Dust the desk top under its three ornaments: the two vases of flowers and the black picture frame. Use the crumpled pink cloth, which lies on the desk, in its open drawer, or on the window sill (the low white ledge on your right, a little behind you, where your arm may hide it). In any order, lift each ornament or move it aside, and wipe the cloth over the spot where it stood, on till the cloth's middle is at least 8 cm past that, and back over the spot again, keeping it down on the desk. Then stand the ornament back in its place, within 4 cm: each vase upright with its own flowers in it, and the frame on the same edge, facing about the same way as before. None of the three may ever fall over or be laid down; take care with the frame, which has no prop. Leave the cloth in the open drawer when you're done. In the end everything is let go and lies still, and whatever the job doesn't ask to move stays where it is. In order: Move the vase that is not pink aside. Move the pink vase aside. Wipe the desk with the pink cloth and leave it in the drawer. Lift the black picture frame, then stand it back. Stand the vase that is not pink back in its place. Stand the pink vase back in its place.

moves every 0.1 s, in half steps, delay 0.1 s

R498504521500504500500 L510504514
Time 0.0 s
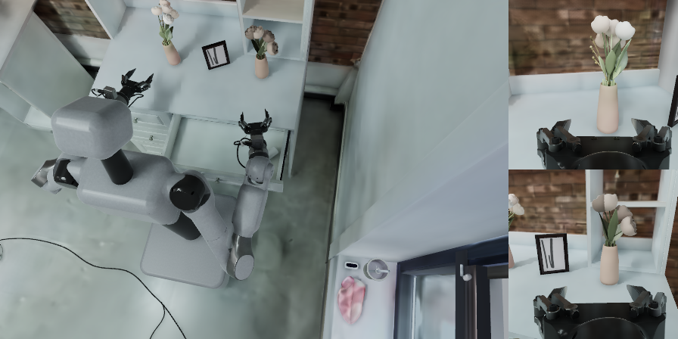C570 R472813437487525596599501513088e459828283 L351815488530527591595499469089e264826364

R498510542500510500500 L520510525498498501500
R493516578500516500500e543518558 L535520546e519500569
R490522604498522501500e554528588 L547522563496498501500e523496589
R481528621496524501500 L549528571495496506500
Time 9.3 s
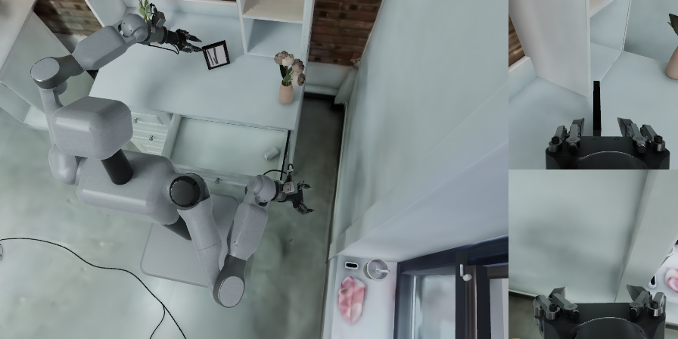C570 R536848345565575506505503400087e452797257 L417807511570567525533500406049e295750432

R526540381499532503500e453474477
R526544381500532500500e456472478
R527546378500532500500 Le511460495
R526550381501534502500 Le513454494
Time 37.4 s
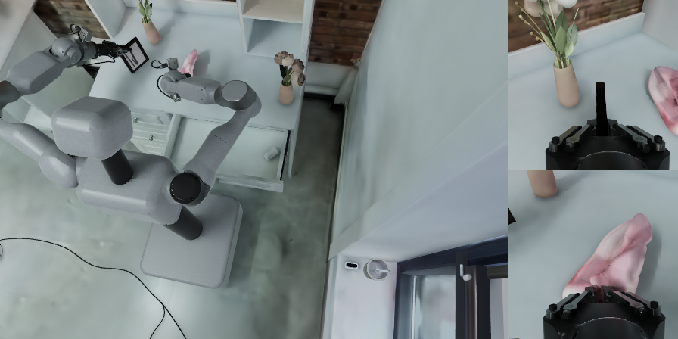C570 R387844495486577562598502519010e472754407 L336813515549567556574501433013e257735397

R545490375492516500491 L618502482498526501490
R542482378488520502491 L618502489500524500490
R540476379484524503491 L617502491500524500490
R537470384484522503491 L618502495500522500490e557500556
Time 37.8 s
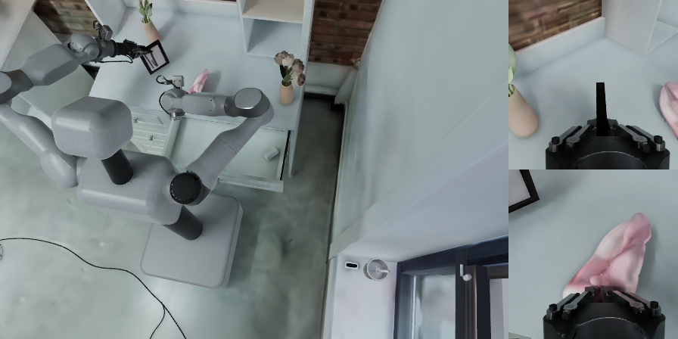C570 R399843465497584554600503501010e483752398 L364813510560567544559501419013e268731409

R538468388487524504491 L616502502502518499490e559506555
R538468388487524504491 L618502503500516500490
R538468386486522502491 L619502505500514500490
R539468389486524502491e527468458 L617500512500514500490
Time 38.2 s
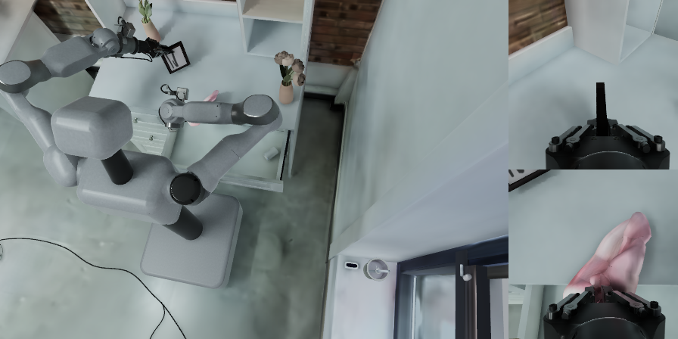C570 R409839440505590542598503482010e490749391 L389813510565567536548501412013e282732420

R537470390486524502491e528468456 L616502516500514500490
R539488402486524502491 L613500521503512501490e588520548
R533508412486524502491 L614500523503512501490e591524543
R523552438490514503491 L603498521500512500490
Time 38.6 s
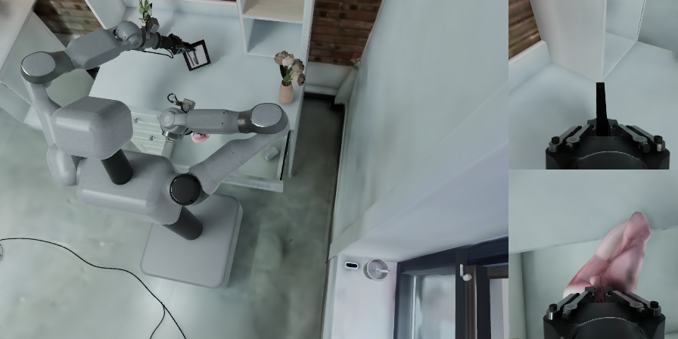C570 R417837420510594531594502466010e495749384 L410813512568567530540501408013e297734428

R512580465 L590500520502510499490
R511604480 L563504522503506501490
R506614492e484524524 L549510516503506501490
R506596498e480510529 L524520511
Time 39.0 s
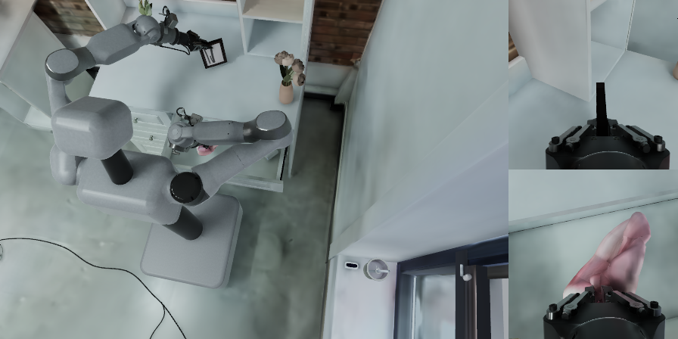C570 R419859413509596528593503463010e497760384 L429814515570567525533500406013e312739434

R510572505 L507528508
R504558507 L497526505
R502550506 L497520505
R500526508e486498517 L499510504
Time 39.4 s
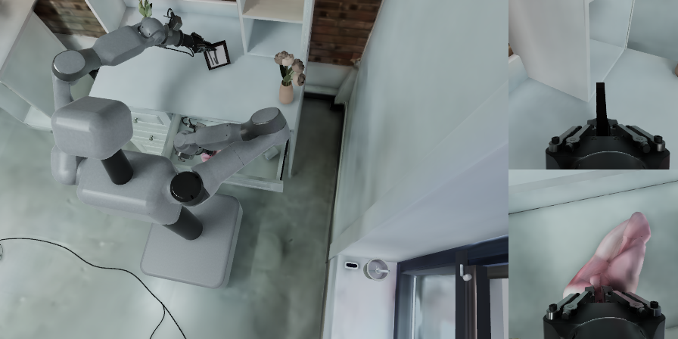C570 R420871412509596528593501463010e495763387 L430818515570567524533500405013e315742435

R501506510e489488512 L499504504e501504502
R500494515 L499502503e500502500
R499496511 L497502503
R499496511 L497502503
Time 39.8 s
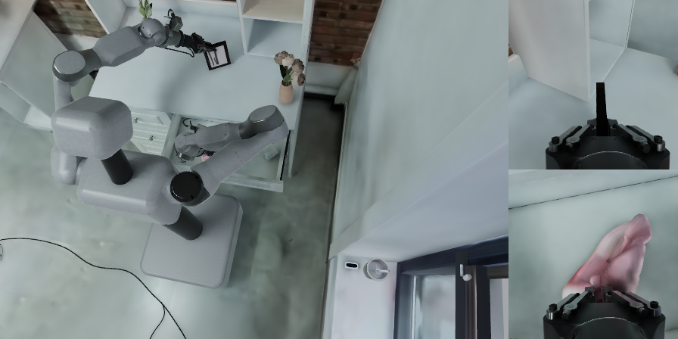C570 R420873412510596527593501463010e493763389 L430819515570567525533501405013e315743436

R501496510 L499502503
R500496508
R500498506 L499502503
R499498504 L497502503
